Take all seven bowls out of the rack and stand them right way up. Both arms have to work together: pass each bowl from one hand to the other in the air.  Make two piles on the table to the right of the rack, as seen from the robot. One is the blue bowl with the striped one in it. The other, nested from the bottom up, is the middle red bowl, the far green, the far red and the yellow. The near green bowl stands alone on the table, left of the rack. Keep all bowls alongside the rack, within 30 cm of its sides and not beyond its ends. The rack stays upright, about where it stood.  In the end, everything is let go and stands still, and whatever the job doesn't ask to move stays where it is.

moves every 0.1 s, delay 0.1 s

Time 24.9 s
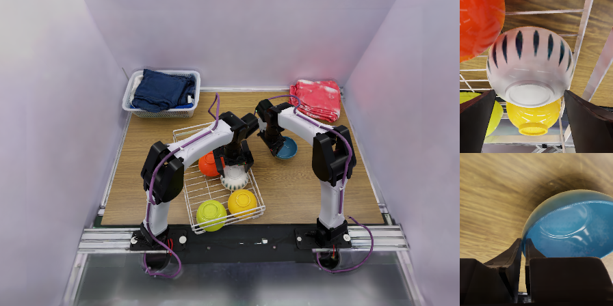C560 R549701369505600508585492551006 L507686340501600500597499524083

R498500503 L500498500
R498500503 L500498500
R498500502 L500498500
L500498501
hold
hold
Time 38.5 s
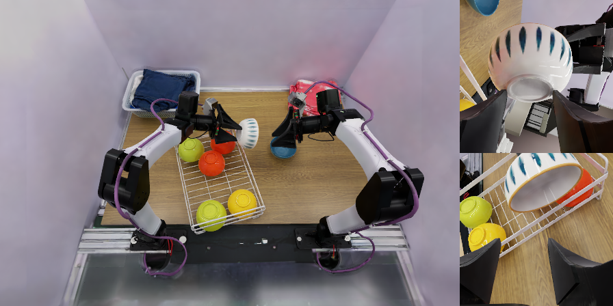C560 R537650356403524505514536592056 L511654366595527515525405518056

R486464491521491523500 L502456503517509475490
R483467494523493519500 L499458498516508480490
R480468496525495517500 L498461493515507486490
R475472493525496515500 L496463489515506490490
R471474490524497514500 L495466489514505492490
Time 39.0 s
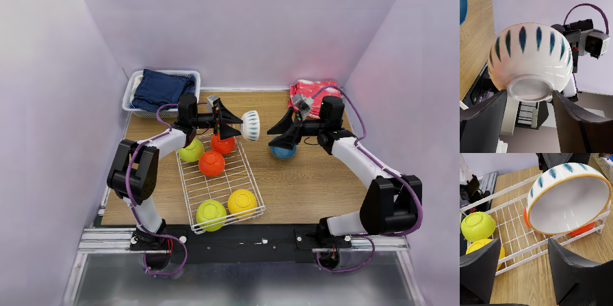C560 R534647356400505502503526596056 L513651370599509513507401515056

R474476491522498512500 L495470490513505494490
R476480494518500510500 L495473490512504495490
R482482499513503508500 L496476491511503496490
R487483504509505506500 L497478493510502497490
R490488506506506505500 L498481495508501497490
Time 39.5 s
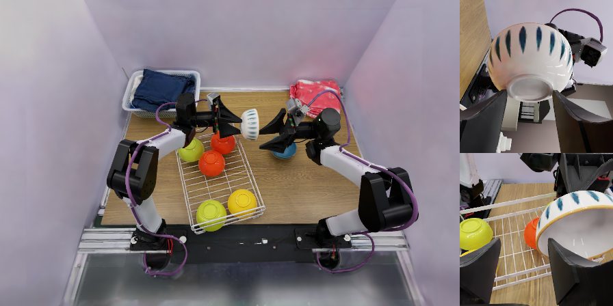C560 R525643351400495493493508599056 L512647369599504510503401510056

R492492507504505504500 L498485497506500498490
R492494507502505504500 L499492500503499499490
R491495507501505503500 L500499502
R490495507501506503500 L501502503
R493495507501506502500 L501503503
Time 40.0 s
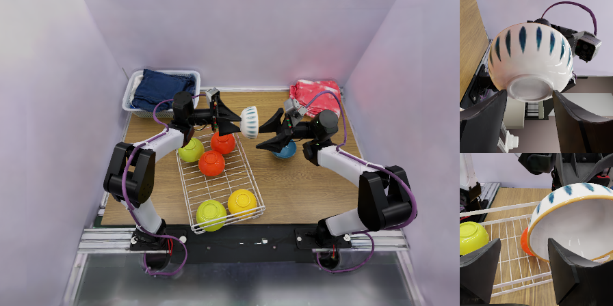C560 R522642351401493493493503600056 L512642367600500508500400501056

R496495508501506502500 L501503503
R498495508500506502500 L501503503
R498494508501505502500 L501503503
R499494507501505502500 L501502502
R499494507501505502500 L501503502
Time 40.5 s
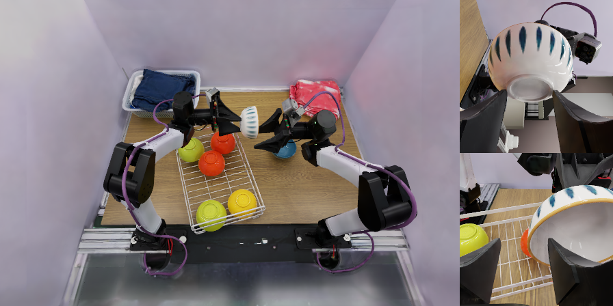C560 R521642351400492494494503600056 L512642367600500508500400501056

R499494506501504502500 L501502502
R499495504501503501500 L501502501
R499496502
R499497500
R500496499
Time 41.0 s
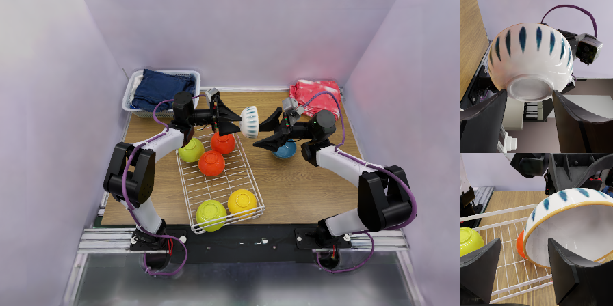C560 R520641353400491498498504600056 L512642367600501509500400503056

R501496499
R501496499
R501496499
R501496499
R501496499
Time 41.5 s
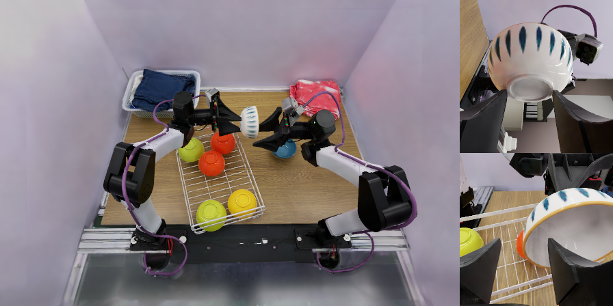C560 R520641353400491498498504600056 L512642367600501509501400503056

R500497499
hold
hold
hold
hold
R500501499495499500460
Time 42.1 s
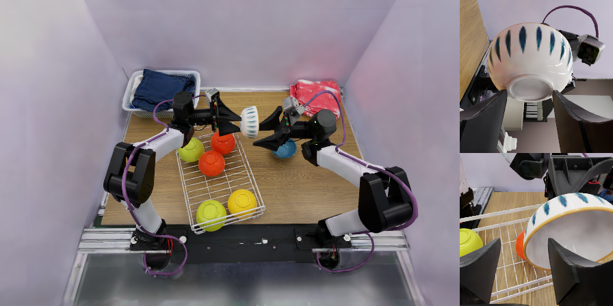C560 R520640353400491498498502600056 L512642367600501509501400503056

R500501499489498500460
R500501499490498500460
R500501500492498500483
R500503501495499500488
R500503501496498500500 L500500503
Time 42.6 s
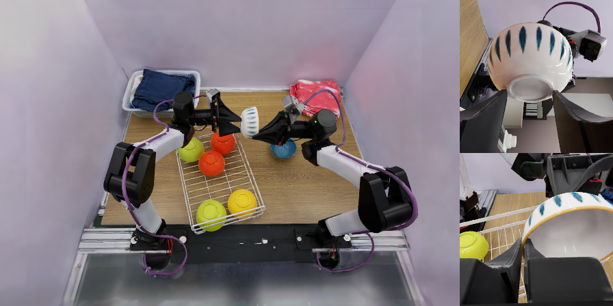C560 R520640352400491498498508600005 L512642367600501508501400503056

R500503501497498500500 L500501503
R500503501497498500500 L500500503
R500503500497499500496 L500500502
R500503499 L500500502
R500503499
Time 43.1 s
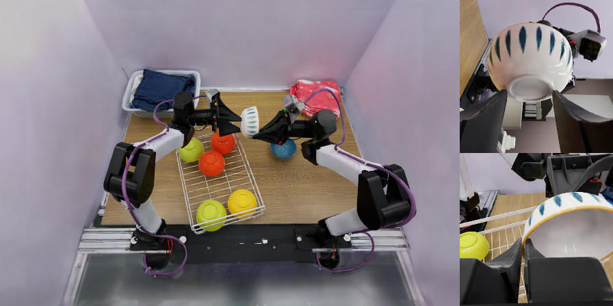C560 R520640353400490498497509599005 L512642367600501509501400504055

R500503499
R500503499
R499502499
R499502499
R499502499
R500503499
R500502499
R500502499
R500502499
R500502499
R500502499
R499502499
R499502499
R500502499
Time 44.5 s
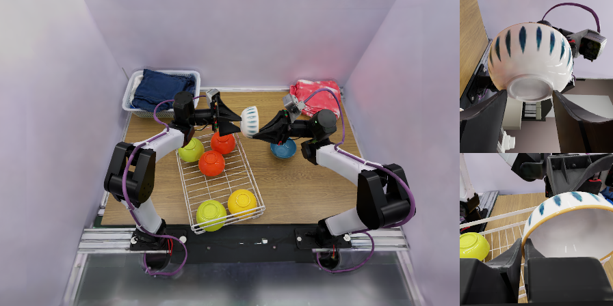C560 R520640353401490498497510599005 L512642367600501509501400504055

R500502499
R500502499
R500502499
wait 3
L499500500502500500514
L500499500502500500513
L500499500500500500511
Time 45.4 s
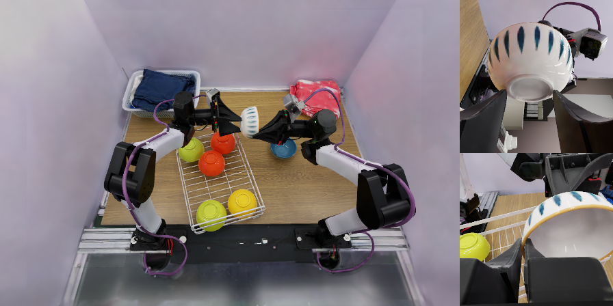C560 R520640353400490499498513599005 L512642367600501509501400501062

R500498500504499500496 L500499500495500500500
R500498500505499500496 L500499499494500500500
R500498500505499500496 L500499499494500500500
R503503503502502494496 L490502497496502504500
R507509506499506488497 L480505495497503509500
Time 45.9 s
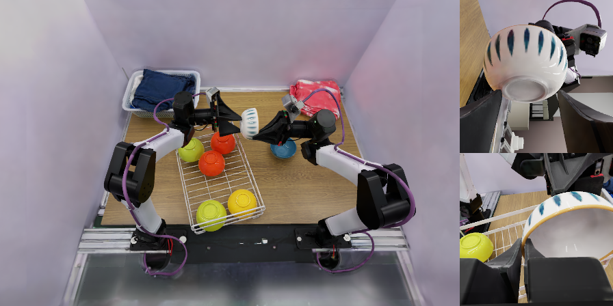C560 R520641353400491498497514599005 L512643367600501509501400498068

R511513509495509483496 L475508492500505516500
R514515512494512480497 L473508487504508520500
R516513518498515478497 L477514474503512524500
R519513520500516477497 L480524466500515527500
R521514519501516476497 L479531463497515529500
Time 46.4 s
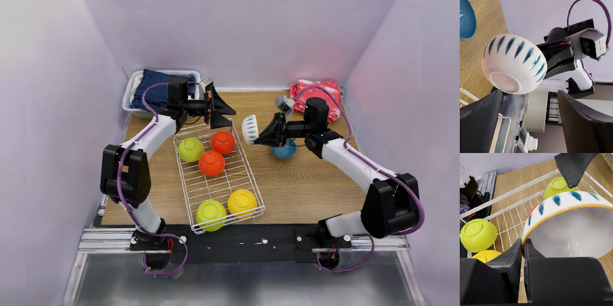C560 R522649354401512503507529595005 L506641372598516512517402489068

R522514519501515475497 L478535465497515531500
R522515520501515475497 L477541466496514533500
R522515522501514475497 L477544465494514534500
R521517522500513475497 L478542462493514534500
R519516522499513475497 L480537461493513532500
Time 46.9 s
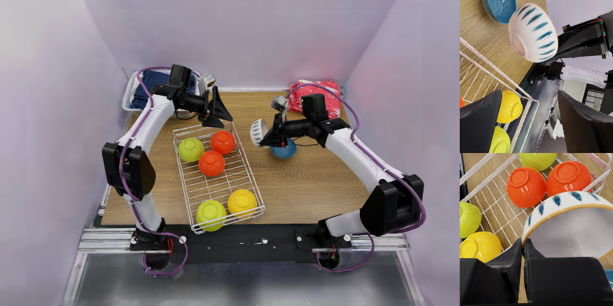C560 R528656356410541514530534589005 L500646371589546507546415476068

R519513523500512475497 L483533461493513530500
R520512524501512475497 L486529463494513528500
R521511524501512475497 L486528466495512528500
R521511524501512475497 L485528468495511528500
R521511524500512475497 L485528469495511528500
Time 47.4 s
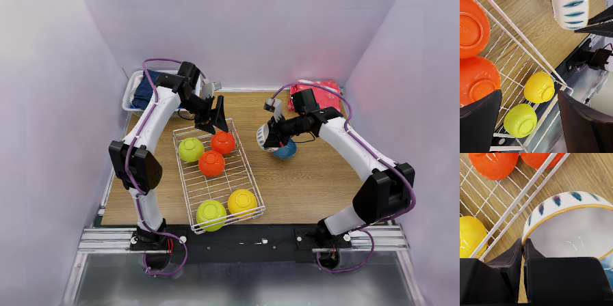C560 R533665359428568517550532581004 L495653366568573504570437466068

R521511525500513475497 L485527471495511528500
R522511525499514476497 L484528472495511528500
R523512524499514476497 L483528472495510528500
R523511523499514475497 L483529472495510529500
R523511523499514475497 L483529473495510529500
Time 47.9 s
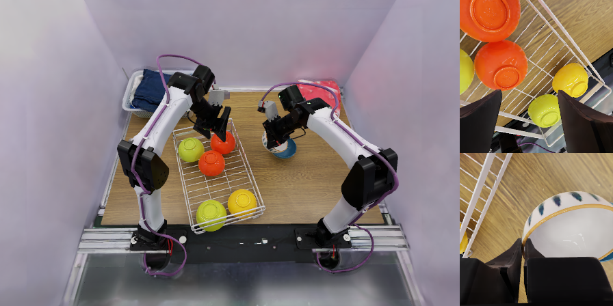C560 R538674363453587516566523572004 L491660363542591505582464456068

R523512523498514475497 L483530474495509528500
R524512522498514475497 L483531475494508527500
R521506519501511481497 L484525476492506520500
R520505516501510482497 L485527475490506518500
R519502514502509483497 L486527475489505516500
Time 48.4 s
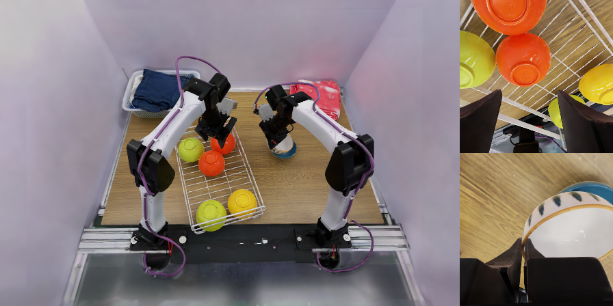C560 R542682367478597510578511561004 L489666362518598510585490449068

R516500516502508485497 L487526474489505515500
R516502516502507486497 L490524474489505513500
R516501514502507487497 L492522476489505511500
R516500513503506488497 L492521477489504510500
R514498513504505489497 L493520478489504509500
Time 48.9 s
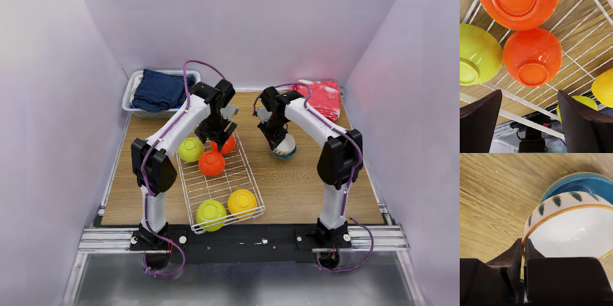C560 R545685368490599507583505556004 L487670361508599510585499447068

R513498512504504489497 L494518477489504508500
R512498513504504489497 L495516477489503506500
R512497513504504491497 L495515477489503505500
R512495512504503492497 L495514477489503505500
R512493511505502494497 L496513477489503505500
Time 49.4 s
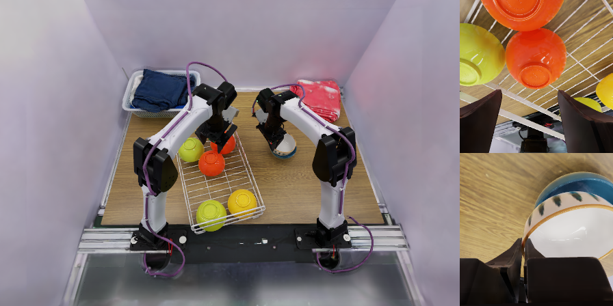C560 R545688369497600505585500553004 L486671361504599510585502447068

R512491512506502494497 L496510480490503504500
R511491512506501495497 L497506484492502503500
R511491512506501495497 L496503488494501502500
R510492511505501495497 L497501492496500500500
R509494508504501496497 L500500495
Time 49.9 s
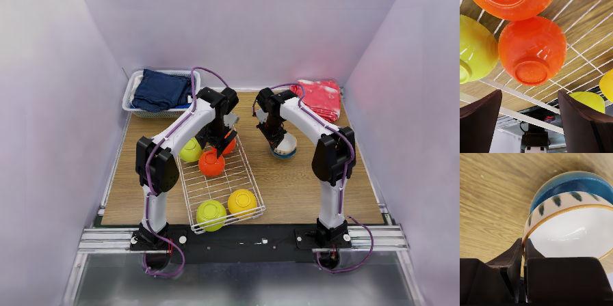C560 R546688370500600507585497552004 L485675356500600503583502445068

R507497505502501497497 L501499498
R505499501 L501498500
R502500500 L501498501
L501498502
L500498502
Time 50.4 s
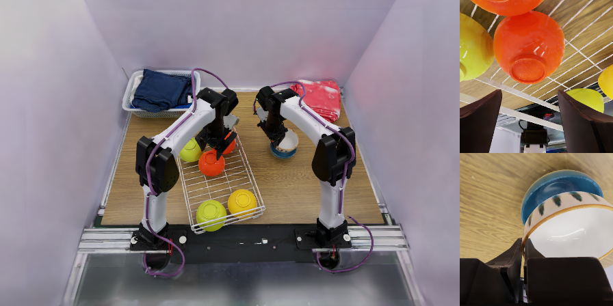C560 R548687371503600509585492552004 L485675355500600501583500445068

L500498502
L500498502
L500498502
L500498502
L501498502
L501498501
L501498501
L500498502
L500498502
L500498501
L501498501
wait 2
R498509505502500501497 L502506506502500499500
R497515509504500501497 L503512509503500498500
R497518509504500501497 L503514510503500498500
R499522504 L501518506
R502522500501500499497 L499517503500500500500
R503521498 L498517501
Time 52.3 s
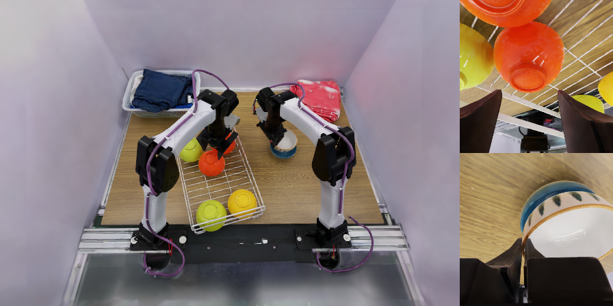C560 R547690373502599512585492551004 L486678357502600502583500444068

R503517498500500498497 L497514500499500501500
R503513499 L497512500
R503511498500500498497 L496511499
R505512495 L495511497498500501500
R505513493498500497497 L494512496497500502500
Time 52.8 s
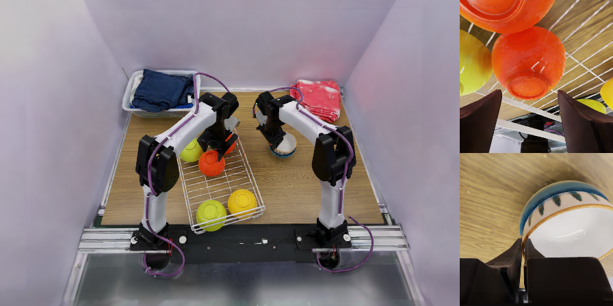C560 R547693373502599511585492551004 L486680357502600502583500444068

R506512493498500497497 L494509496497500502500
R505508495 L496508497
R504507496 L496507497
R504507496 L496507497
R504507496 L496507498
R504507496 L496507497
R504506496 L496507498
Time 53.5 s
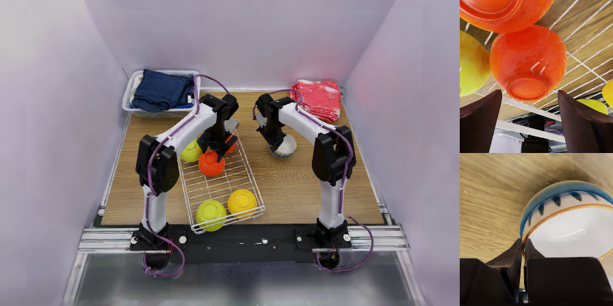C560 R548695372503599510585492552004 L485682356500600501583500444068

R504506496 L497505499
R504506496 L498503501
R504505496 L500502502
R504505496
R504505496
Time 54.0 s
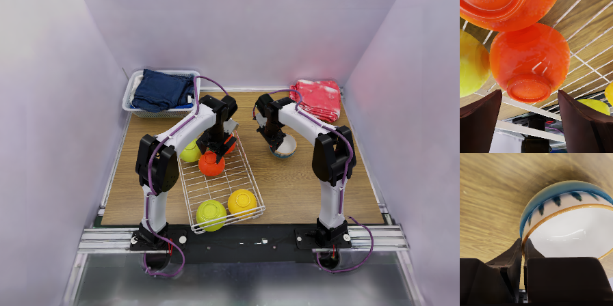C560 R548695372503599510585492552004 L484683355500600499583500444068

R504505496
R504505496
R504505496498500498540 L500502499500500500472
R504505496498500498540 L500504499500500500471
R502494495499500499540 L500503499500500500480
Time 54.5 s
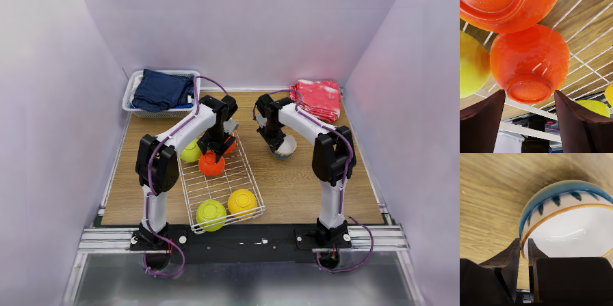C560 R549696371505599510585491552026 L485683356500600500583500444056

R499480496500499501515 L500503500500500500488
R496465495501498505511 L500503500500500500488
R493451495504496508505 L500503500500500500488
R491451498505496509500 L500503500
R488446497508494513500 L503496494499499501490
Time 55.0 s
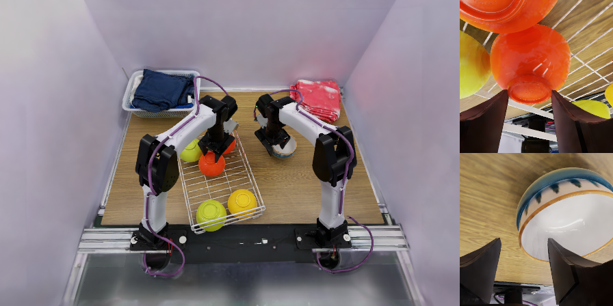C560 R550693370506599509585490552056 L485683356500600499583500444052

R487446497509492517500 L506489488498500501490
R487451495509490519500 L508479484
R487455494510489521500 L510470481
R488463494509489520500 L508456481503499497490
R487470495509488520500 L505448483507498494490
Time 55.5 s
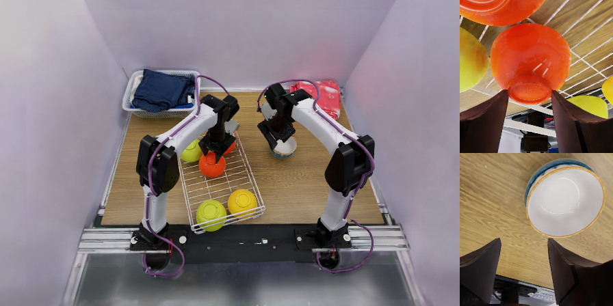C560 R548678368491598518582497557056 L486681354499600499582500443052

R485476499508490517500 L500450486508498494490
R485478500509490517500 L499442488510498493490
R485477501509490518500 L501439489510498492490
R486476500509490518500 L501442488508498493490
R486472501511489519500 L504450489504497488490
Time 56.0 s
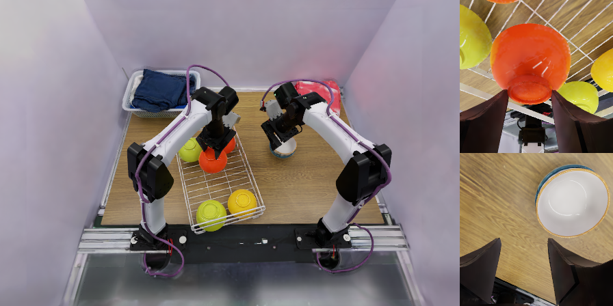C560 R547674366476595521577505563056 L486666352505600507582500443052

R485470500513488521500 L507457490501495482490
R484470499513487522500 L510464493498494477490
R484468499514487523500 L512465497497492473490
R483467500514486524500 L515466501496492471490
R483469499514486524500 L520466503497492469490
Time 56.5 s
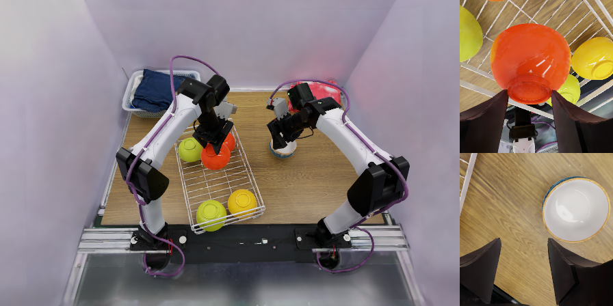C560 R547669364458587526571513570056 L487658351522597505584484448052

R483469499515485524500 L525467505497493468490
R482468498515485524500 L527467506498493468490
R482467498516485524500 L527469506497493468490
R482465498516484525500 L526471505496493468490
R483465497516484525500 L526472505495493468490
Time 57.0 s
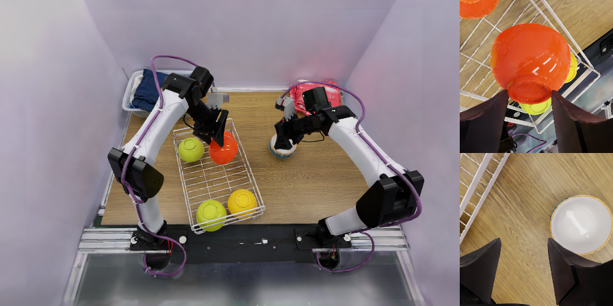C560 R546665362441575529562519576056 L492653354546589502581458458052

R483465497516484524500 L526472507495494467490
R483465496517484524500 L527470508495494467490
R483464495517484524500 L527469508495494466490
R484463494517484524500 L527468508495494466490
R485462493517484524500 L526466508496494466490
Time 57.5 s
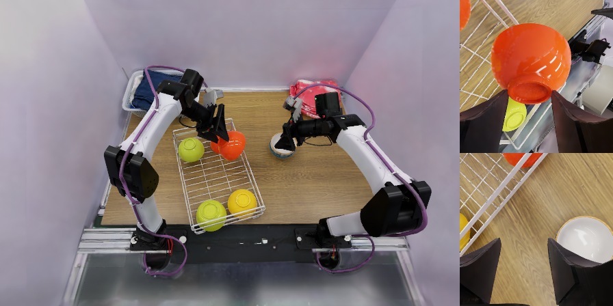C560 R545660361422556529548523585056 L498653358572569499567430475052

R485463492518483524500 L526464510496494466490
R486463491518483524500 L525462511497495466490
R486462491518483524500 L524462512497495466490
R487461490518484524500 L523461512497496466490
R487461489518484523500 L521459512498496466490
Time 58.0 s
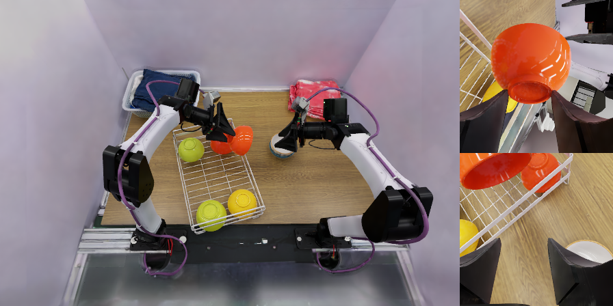C560 R543656360410534526535521591056 L505654362589545502545411492052

R487461488517484523500 L520457512499496466490
R487460488517484522500 L517455510501498469490
R488461487517484521500 L514454508503499473490
R489462487517485519500 L513454505504500475490
R489461487518486517500 L512460503504500478490
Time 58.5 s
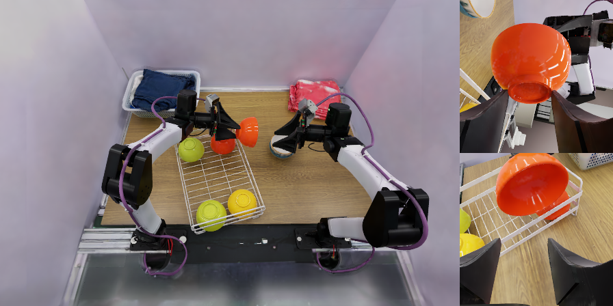C560 R540652358403510520522518596056 L510651367598518509518402505052

R484463487517487514500 L509469500504502483490
R478470487515488511500 L506477499503502489490
R473478486512491508500 L505481497504503493490
R470482486510492505500 L504484495504503495490
R479485490509496503500 L504488495503503496490
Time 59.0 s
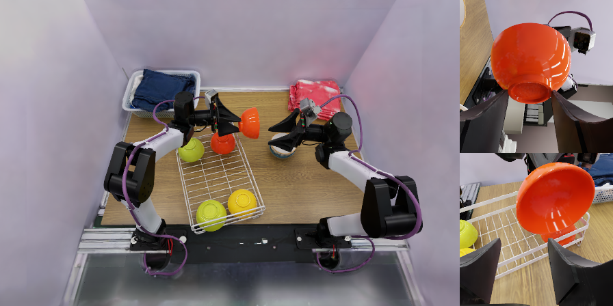C560 R533645356401494511510509599056 L511645369599504512504400505052

R483489496506498502500 L504490495503503497490
R485492499505500501500 L504493496502502498490
R485492498505500501500 L504496497
R486493499504500501500 L502498499
R488492499504500501500
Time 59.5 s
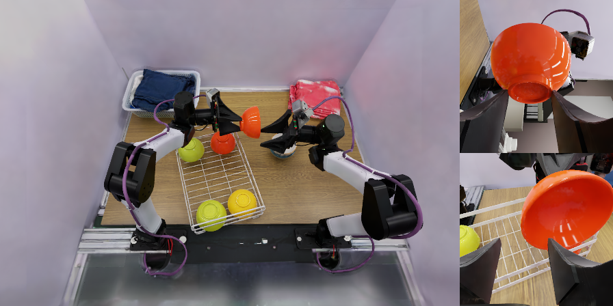C560 R527644354401492508508507599056 L512643368600501510501400503052

R488491499505500501500
R491491499505499500500
R491491499505499500500
R491491499505499500500
R492489499505499501500
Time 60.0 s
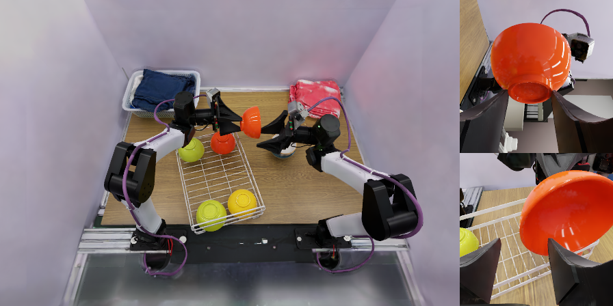C560 R524644354401492509509507599056 L512642368600501510501400502052

R493488499505498501500
R496487500505499501500
R496487500505498501500
R496487500505498501500
R496487499506498501500
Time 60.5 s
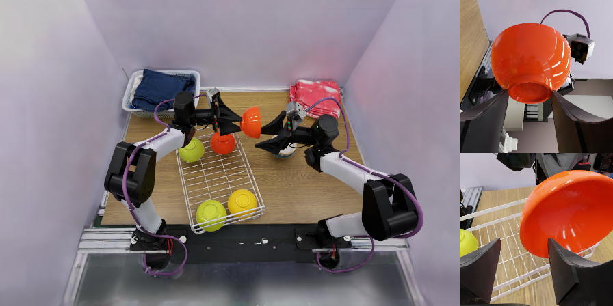C560 R523644354401492510509507599056 L512642368600501510501400502052

R497489499505498501500
R498493499504499500500
R499496499
R499497498
R500499498
